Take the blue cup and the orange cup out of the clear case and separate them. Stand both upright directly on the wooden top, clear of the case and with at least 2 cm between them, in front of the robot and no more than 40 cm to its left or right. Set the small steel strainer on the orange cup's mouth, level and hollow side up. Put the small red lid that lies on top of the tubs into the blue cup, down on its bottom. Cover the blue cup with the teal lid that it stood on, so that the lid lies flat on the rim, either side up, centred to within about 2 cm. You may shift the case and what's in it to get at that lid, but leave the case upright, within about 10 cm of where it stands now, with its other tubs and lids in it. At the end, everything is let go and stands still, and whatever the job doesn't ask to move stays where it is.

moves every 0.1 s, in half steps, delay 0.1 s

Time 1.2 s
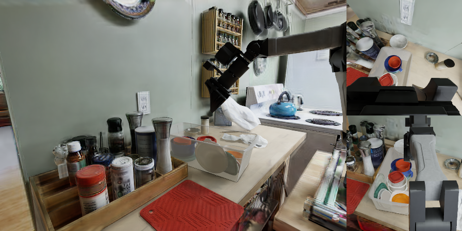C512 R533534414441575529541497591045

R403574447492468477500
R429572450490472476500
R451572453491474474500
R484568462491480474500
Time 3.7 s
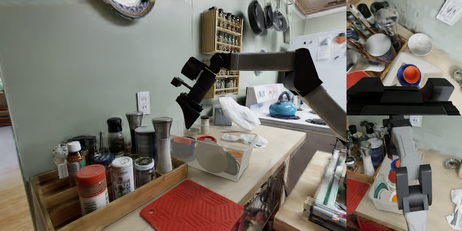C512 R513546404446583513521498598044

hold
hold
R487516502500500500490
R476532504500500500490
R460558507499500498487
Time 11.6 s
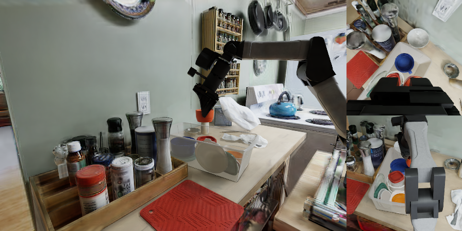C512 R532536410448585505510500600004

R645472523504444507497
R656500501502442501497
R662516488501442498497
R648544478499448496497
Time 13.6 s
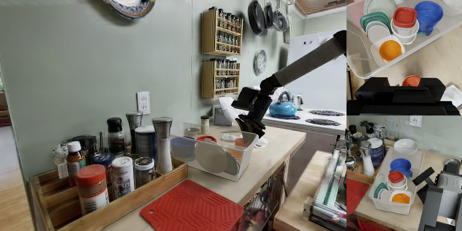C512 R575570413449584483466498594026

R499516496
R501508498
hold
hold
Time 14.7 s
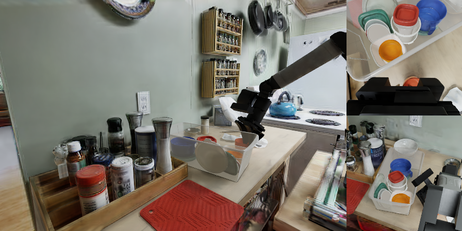C512 R574571412450585482466500594026

R469408541482570528500
R464422552476584533500
R455434564476592539500
R452446565476596541500
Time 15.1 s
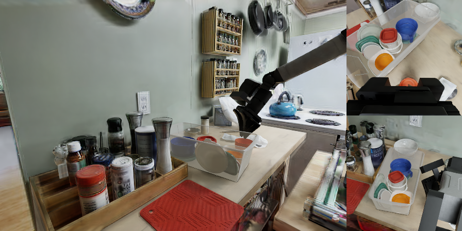C512 R569560418435576495500507600026

R451454569476598541500
R450454579478600541500
R449452589481604543500
R450454596481604543500
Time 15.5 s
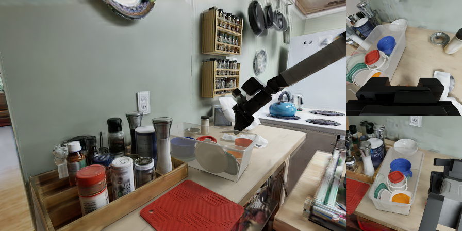C512 R563560423426566515540525588026

R449458598481606543500
R449468598481606543500
R448486593478606541500
R455502591474606540500
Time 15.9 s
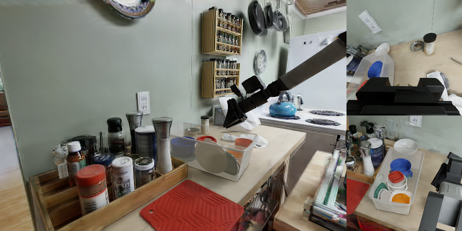C512 R554556434428555543568542560026

R460504595474608540500
R461494599478608541500
R457480606481608543500
R456468610485610546500
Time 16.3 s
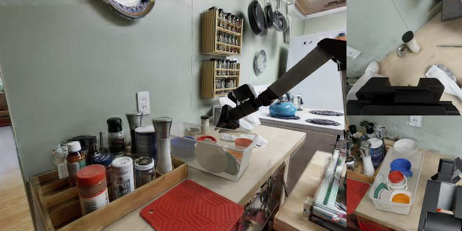C512 R548563443447556563580558517026

R459470607485610546500
R470484597480610542500
R484504583475604535500
R496516572475598528500
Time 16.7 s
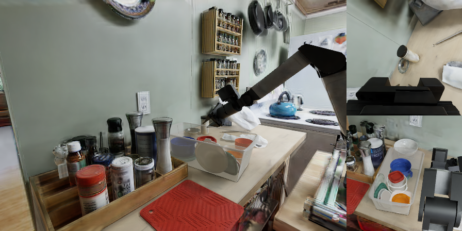C512 R536558457468551579562575477026

R511522555478582519510
R521524542482568511510
R530520525487548502506
R532516513492532498500
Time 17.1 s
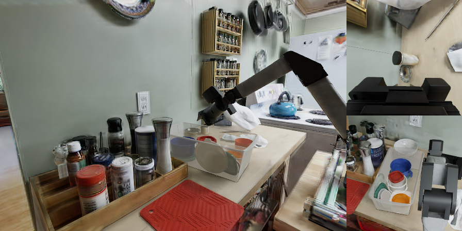C512 R532560464487556581541578453037

R529512506495520494500
R521506506498514493500
R517504507500510494500
R515500506500508492500
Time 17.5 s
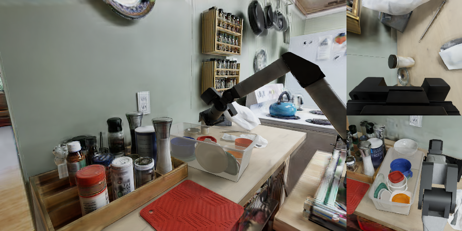C512 R535561464492558581538577448036

R511500505502506494500
R507500504501504496500
R503502503
hold
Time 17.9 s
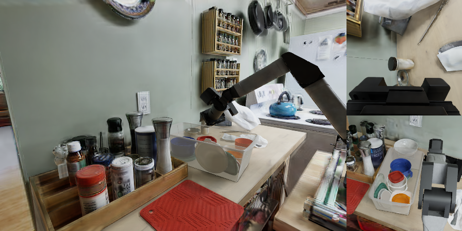C512 R536561464495558581539576448036

hold
hold
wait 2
R488516513
R478536525
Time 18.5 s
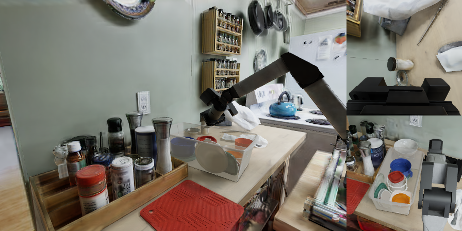C512 R536562465496558581539576448036

R472556533
R473566536
R474554532
R476534533504498507500
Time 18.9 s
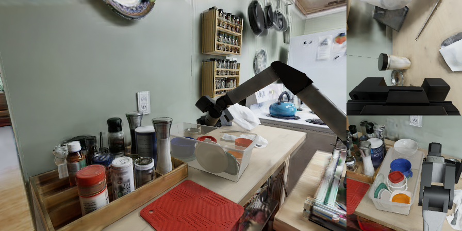C512 R532574467498560580542573446036

R481504530505498510500
R486498525504498509500
R494500519503498505500
R496498515
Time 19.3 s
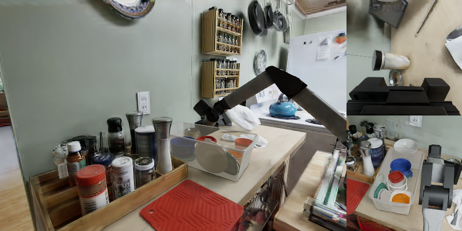C512 R530575469497559581540575447036

R496498515
R496498513
R496498513
R496498507
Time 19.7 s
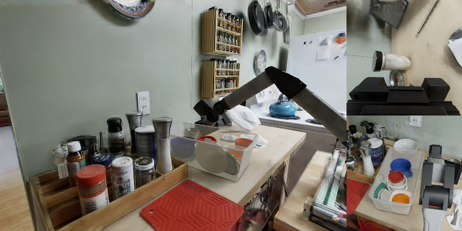C512 R530575470497558581540575448036

R495500503
R494498498
R495498496
R497498497
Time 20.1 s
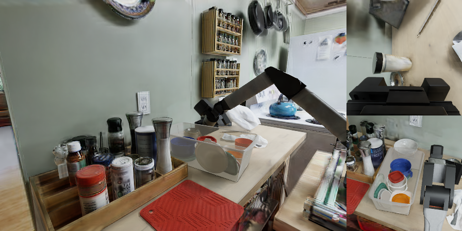C512 R530575471496558581539576448036

hold
hold
hold
R501500498500500500465
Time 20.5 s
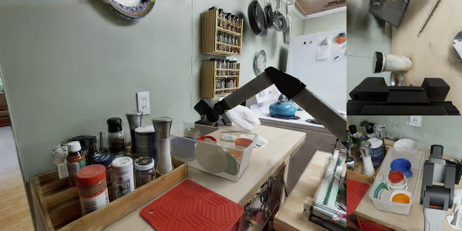C512 R530575471495558581539576448036

R501500498500500500465
R501500498500500500479
hold
R503504497
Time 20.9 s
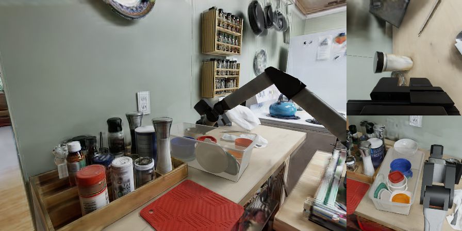C512 R530574471495558582538577448003

R503504497
R496478491
R490454485
R479406477
R470364468
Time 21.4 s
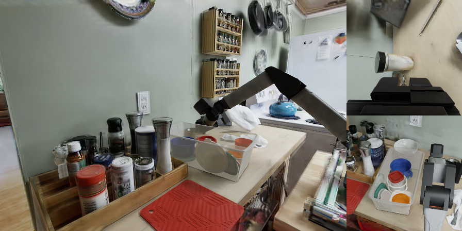C512 R529573471495558581539576448003

R472330454501498502498
R483318443501496502498
R528358439502490499498
R557388446502486499498
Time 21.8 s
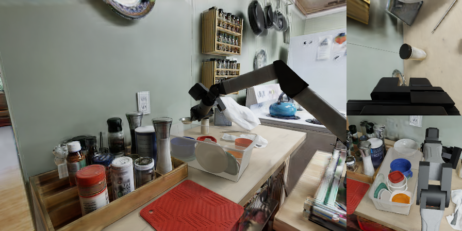C512 R521551464490558581541577450003

R581422449504478501498
R577440456507472506498
R576448461509466513498
R571440464511462518498
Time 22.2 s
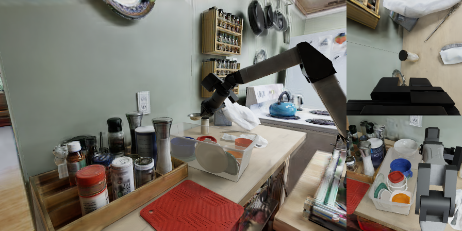C512 R537548454484562577551572453003

R572434458514460523498
R572430454516458523498
R578440447516460523498
R583454445517460521498
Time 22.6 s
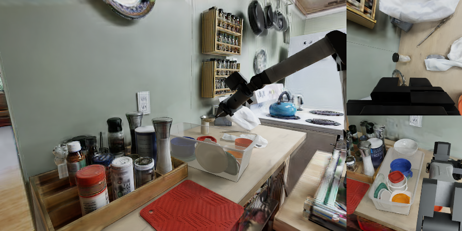C512 R553547446468561573556574463003

R590474441515464519498
R595488438514468517498
R595498438514472517498
R593506437513476514498
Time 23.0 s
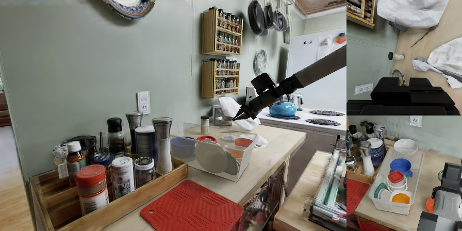C512 R570550437457558569557577471003

R578504446513478514498
R565502454511482512498
R543494467511484512498
R528492475510486509498
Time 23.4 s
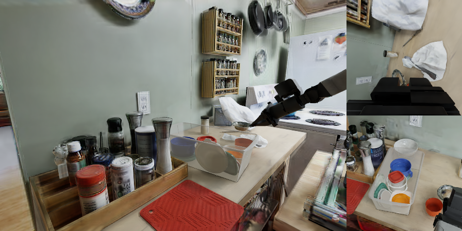C512 R586555428450556566556579476003

R511488484510490507498
R502486492509494507498
R499484498509496507498
R498484499509498507498
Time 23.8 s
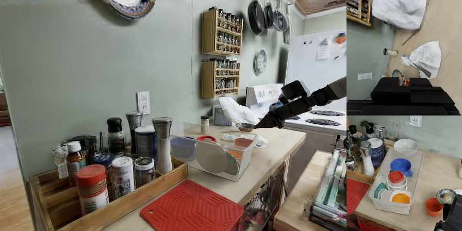C512 R588555426447555565556580479003

R500484500507498506498
R502486501507500504498
R501486502505500504498
R501492502
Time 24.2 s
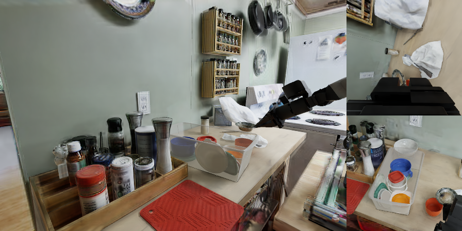C512 R587553426445552566555581481002

hold
hold
hold
hold
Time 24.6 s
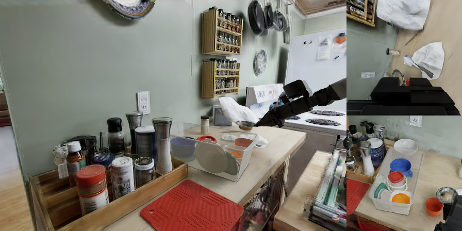C512 R588553426445551566554582482002

hold
R491502487
R485504473
R475508457
R471514450
R479530463498512499498
R492546479498516499498
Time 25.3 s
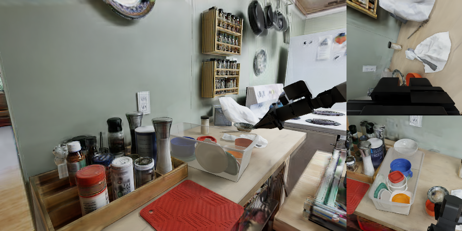C512 R582554416440550562555582487002

R502550501498518499498
R503544511500516500498
R501534517501514502498
R496526513503510505498
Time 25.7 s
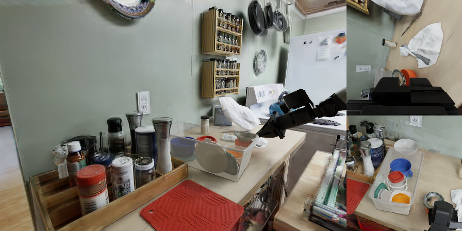C512 R582563415444553564557581483002

R495514511503508505498
R495504511503508505498
R495496511503506503498
R495498509501506502498
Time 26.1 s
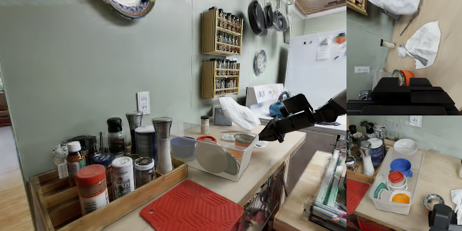C512 R582564416444550565555582484002

R498504506498506499498
R501506504498506499498
R501506504498506499540
R499502502498504499540
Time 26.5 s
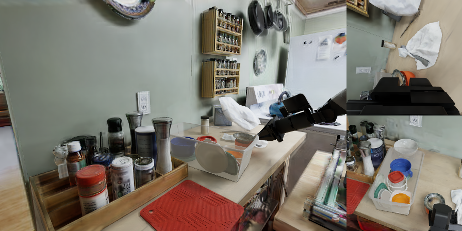C512 R582565416444550566554582483006

R499502502498502499534
R500500500498502499512
hold
hold
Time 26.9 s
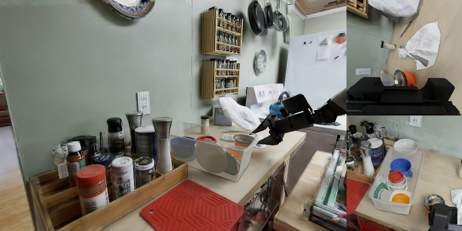C512 R582565416445550567554582482041

hold
hold
hold
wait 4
R507492498
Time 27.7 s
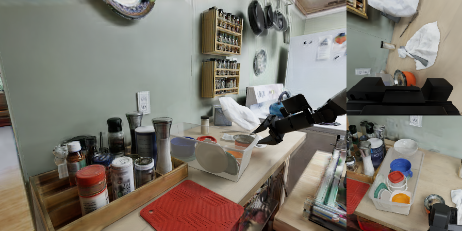C512 R582565416446551567554582481041

R514484496
R523460492503496497500
R529442487504492495500
R503414490506476479500
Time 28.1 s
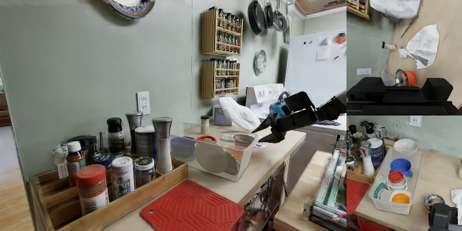C512 R584559416445549568553583483041

R475406486507462460500
R445434482508448444500
R434472477510442436500
R432524468507440431500
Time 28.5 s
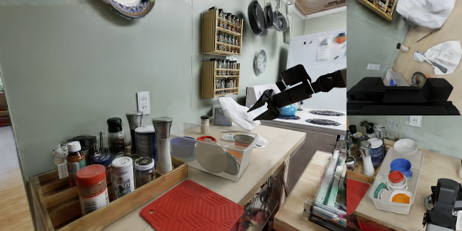C512 R574537418441550564566575501041

R436544469508442429500
R432536476511444434500
R428524483515446442500
R424518489515448448500
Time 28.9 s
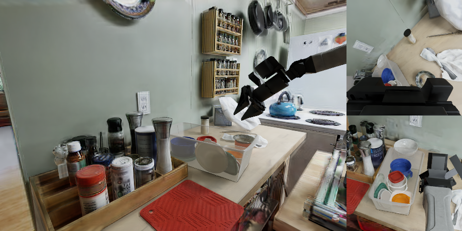C512 R560540415444566550582552524041

R426522491515452448500
R427530494514456450500
R426534495514458450500
R432536497514460452500
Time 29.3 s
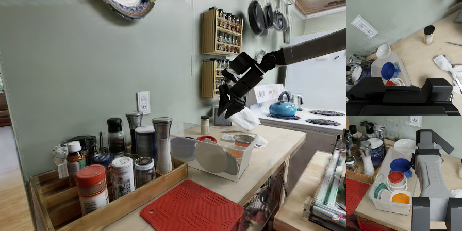C512 R544540414447574542583532546041

R434536500513464454500
R439536501512466458500
R444536500512468458500
R456538500511470462500
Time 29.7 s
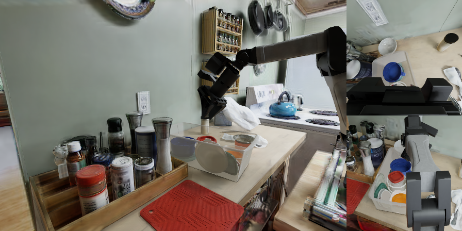C512 R529541414453579538577516561041

R467538499509474463500
R488538499507480467500
R496534501504484472500
R508534502503488476500
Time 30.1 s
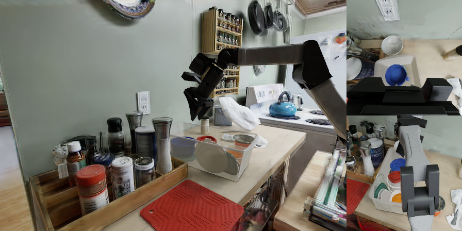C512 R521542414457582537572506569041

R508530502502490480500
R510530503503494484500
R508530502501494488500
R506530502501496490500
